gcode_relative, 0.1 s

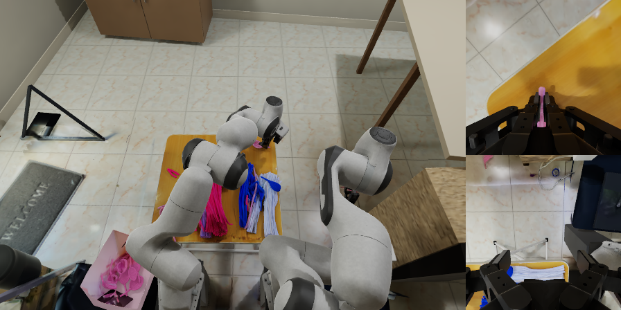R 249 -389 307, -1 2 -100, -100 2 1, 85. L 629 -160 29, 0 1 -100, -79 61 1, 5. Camera -198 -19 1247, 53 2 -85, 2 -100 -1

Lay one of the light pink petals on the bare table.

T2 G91 G1 X0.0 Y0.0 Z0.0 A0.0 B0.0 C0.0 S0.5
